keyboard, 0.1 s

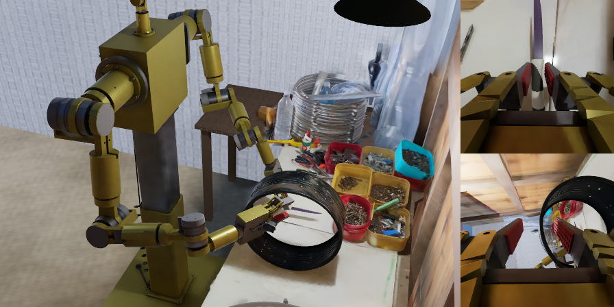R 177 995 1154, 77 12 63, -16 99 0, 51. L 233 1309 1540, 36 93 -10, -28 1 -96, 22. Base. Camera 1374, 0 56 83, 100 0 0

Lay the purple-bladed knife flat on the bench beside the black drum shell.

L> d5 s9 e5 x22
